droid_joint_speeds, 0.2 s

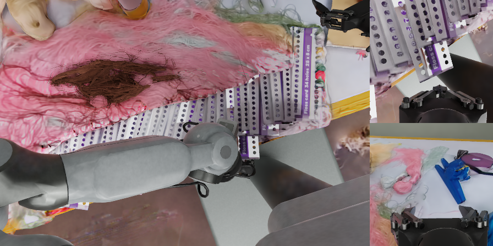R joints -94 81 33 119 5 -31 -5, 416 -218 169, 81 10 -58, 13 -99 2, 89. L joints -3 -49 101 -114 -117 26 -35, 93 95 62, -28 -21 -94, -50 -80 33, 0. Camera 211 134 872, 6 8 -100, -33 -94 -9

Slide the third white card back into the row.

[0.00, 0.00, 0.00, 0.00, 0.00, 0.00, 0.00, 0.00, -0.04, -0.08, -0.05, 0.14, -0.07, 0.10, 0.07, 1.00]
